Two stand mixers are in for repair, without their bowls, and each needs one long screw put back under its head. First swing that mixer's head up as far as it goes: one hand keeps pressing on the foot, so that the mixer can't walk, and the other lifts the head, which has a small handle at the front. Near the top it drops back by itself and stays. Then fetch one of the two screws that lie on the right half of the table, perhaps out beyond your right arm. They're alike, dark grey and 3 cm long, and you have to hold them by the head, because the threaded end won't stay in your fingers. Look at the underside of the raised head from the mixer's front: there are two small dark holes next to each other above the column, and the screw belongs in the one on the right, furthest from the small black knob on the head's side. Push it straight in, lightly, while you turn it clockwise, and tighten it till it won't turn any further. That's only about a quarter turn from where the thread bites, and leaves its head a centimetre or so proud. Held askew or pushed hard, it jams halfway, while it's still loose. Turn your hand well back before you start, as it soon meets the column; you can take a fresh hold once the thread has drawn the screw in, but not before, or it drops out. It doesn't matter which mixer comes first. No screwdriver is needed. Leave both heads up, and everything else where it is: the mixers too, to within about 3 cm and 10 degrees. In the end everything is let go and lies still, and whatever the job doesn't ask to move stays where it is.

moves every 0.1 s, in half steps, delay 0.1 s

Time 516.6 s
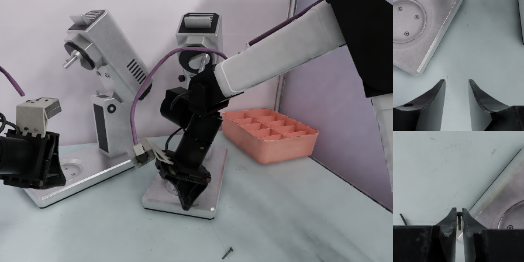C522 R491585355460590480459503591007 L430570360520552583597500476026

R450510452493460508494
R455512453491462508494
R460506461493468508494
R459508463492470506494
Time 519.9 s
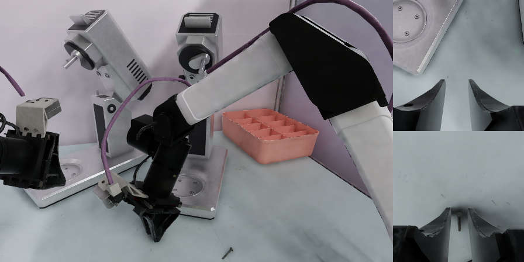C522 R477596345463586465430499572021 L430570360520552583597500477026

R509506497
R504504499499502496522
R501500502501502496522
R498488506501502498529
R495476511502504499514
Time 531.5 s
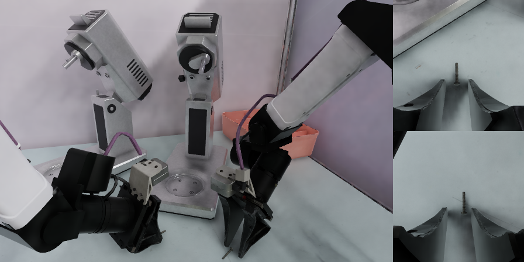C522 R517595337445563445431503572030 L481594348561552559570500428026

R499500510
R499500510
R497500510
R497500510
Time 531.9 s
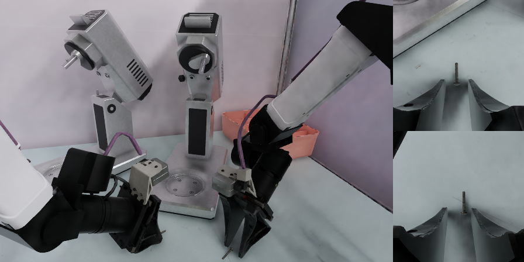C522 R517595337445562445431502572030 L481594348561552559569500428026

R497500510
R497500510
R497500510
R498500508
R498500506
hold
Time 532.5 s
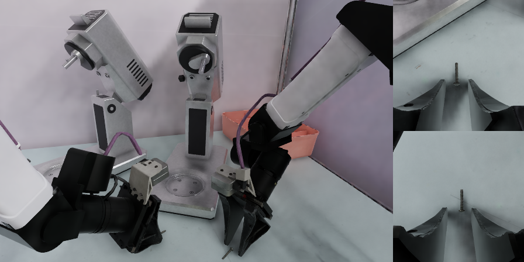C522 R517595338445564445431502572030 L481594348561552559569500428026

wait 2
R498494499
R496488499
R494484498
R492478498
R493480496
R493484494
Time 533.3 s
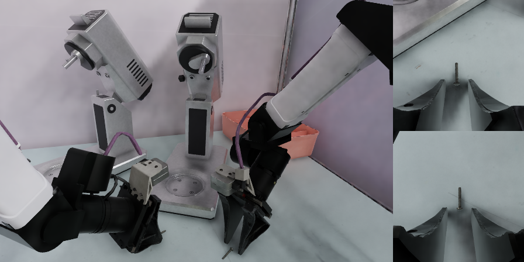C522 R517595339446565446431502572030 L481594348561552559569500428026

R494490492
R496496493
R494494492
R496498493
R496500493
R496500493
R496500493
R497500491
R497500491
R497500491
R497500491
R498500491
R499500489
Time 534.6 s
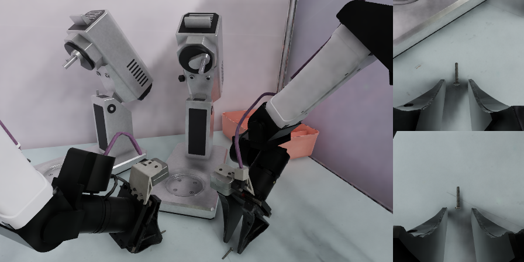C522 R517595339446565447431501572030 L481594348561552559569500428026

R501500490
R501500490
R502500492
R503500490
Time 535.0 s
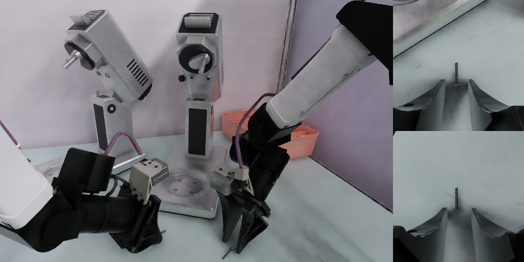C522 R516595339445564447431500572030 L481594348561552559569500428026

R502494492
R500486492
R500482492
R501478490
R500482492
R500484492
R500490492
R500496492
R500498492
R500500492
R502500492
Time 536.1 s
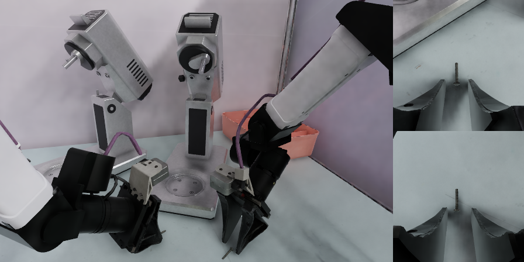C522 R516595339444563447431500572030 L481594348561552559569500428026

R502500492
R502500494
R504500495
R504500495
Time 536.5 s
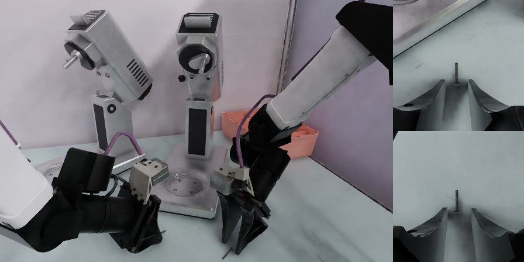C522 R516595339443563447431500573030 L481594348561552559569500428026

R504500495
R504500495
R504500495
R504500495499498496470 L500502500500500500474
R504500495499500496470 L500502500500500500474
R504500495499498496480 L501502498500500500483
R503500497501498496494 L501502498500500500494
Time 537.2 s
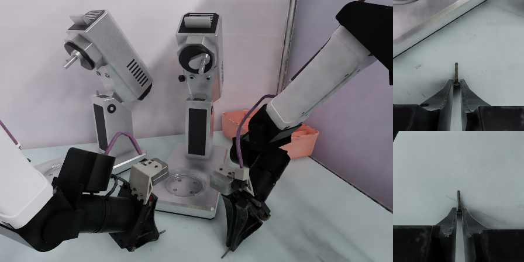C522 R516595339443563446431500573007 L481595348561552559570500428007

R503500497501498496494 L501502498500500500494
R503500497501498496494 L501502498500500500494
R503488497 L501490498
R501474498501500498494 L501476498
R501462498 L501464498
R498448501499500502494 L503452503
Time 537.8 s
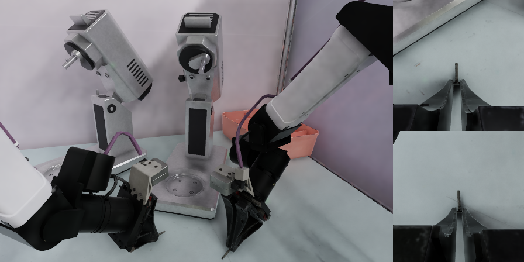C522 R516595338444563446431501573007 L481595347561554558570499428007

R494450505 L507452512507500498494
R490454512504500507494 L510452522512500495494
R487462515506500508494 L514452529517500493494
R485466516506500508494 L516452532519500493494
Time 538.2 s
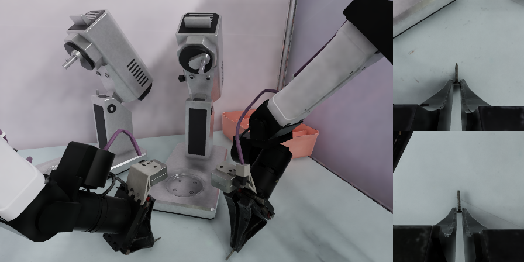C522 R517593336446563444431505572007 L480595344559560554570496429007

R484466518505500510494 L515452534521500494494
R484466518507500511494 L515452534521500494494
R487470517505500510494 L513452533521500492494
R491478510504500507494 L514454531521500494494
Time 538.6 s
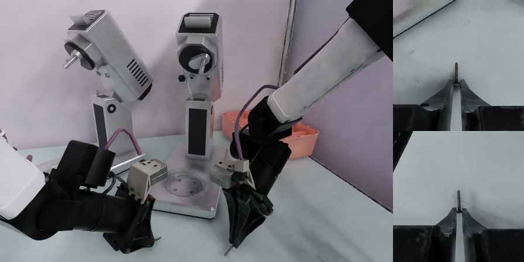C522 R516591338445564445431503572007 L480594344559560554570495429007

R495490503 L510462528519500493494
R497498497 L510472524514500496494
L506484516509500497494
L502492509
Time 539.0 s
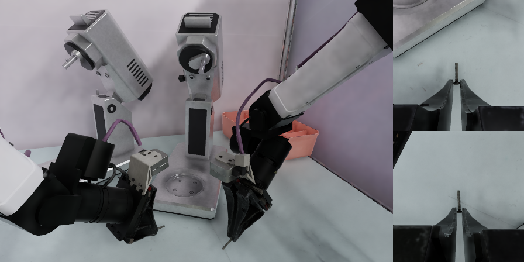C522 R516589339445564446431501572007 L481589347561554558570498428007

hold
L498504499
L499506498
L497506495
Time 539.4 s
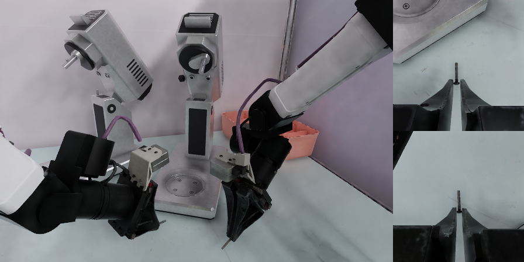C522 R515588338444563446431500572007 L482588348561552559570499428007

L497506495
L497506495
L497506495
L497506497
L497506495
L497506497
L497506497
L499506496
L499506496
R499500504500504500494 L493502504502500501494
R495496511502510501494 L488496511504498499494
R489488524503520503494 L476482532511496497494
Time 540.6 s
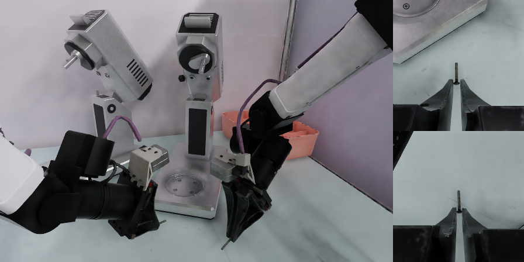C522 R515589338444563446431500572007 L482588348561552559570499428007

R483478535505530504494 L468468551518496495494
R477466549508538509494 L456454570528494492494
R474460559507544511494 L458442579532496491494
R475462555505542510494 L469440574532500491494
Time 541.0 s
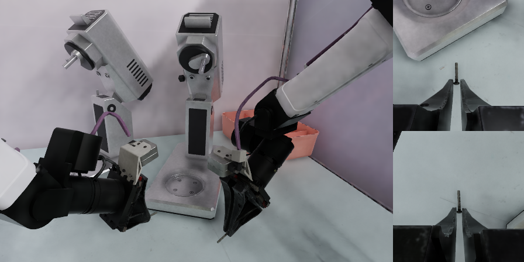C522 R514587341437563454439497579007 L475586354559549565573502432007

R475464555503542509494 L473438576534502491494
R477464556503540509494 L469442574534502491494
R478464558505540510494 L466444573532500491494
R480462561507540511494 L461440574534500491494
